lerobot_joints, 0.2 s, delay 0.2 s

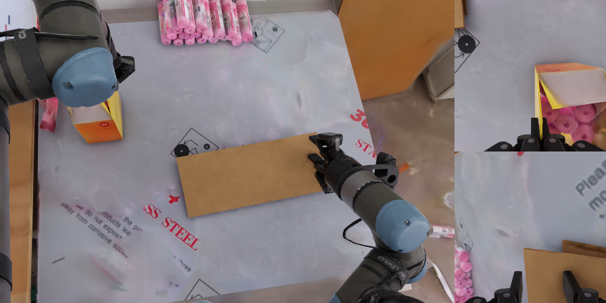R joints -48 -119 -133 26 72 115, 568 -81 52, 69 19 -70, -70 -8 -71, 43. L joints -73 -113 -86 -70 89 191, 655 364 166, 0 0 -100, -11 99 0, 3. Camera 284 197 865, 32 -9 -94, -3 -100 9
{"right_j1.pos": -47.8, "right_j2.pos": -119.0, "right_j3.pos": -133.4, "right_j4.pos": 26.4, "right_j5.pos": 72.1, "right_j6.pos": 115.2, "right_grip.pos": 49, "left_j1.pos": -72.6, "left_j2.pos": -113.4, "left_j3.pos": -85.9, "left_j4.pos": -69.7, "left_j5.pos": 88.6, "left_j6.pos": 190.8, "left_grip.pos": 3}

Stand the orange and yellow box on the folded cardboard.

{"right_j1.pos": -47.8, "right_j2.pos": -119.0, "right_j3.pos": -133.4, "right_j4.pos": 26.4, "right_j5.pos": 72.1, "right_j6.pos": 115.2, "right_grip.pos": 50, "left_j1.pos": -72.5, "left_j2.pos": -113.0, "left_j3.pos": -85.0, "left_j4.pos": -71.1, "left_j5.pos": 88.6, "left_j6.pos": 191.0, "left_grip.pos": 0}
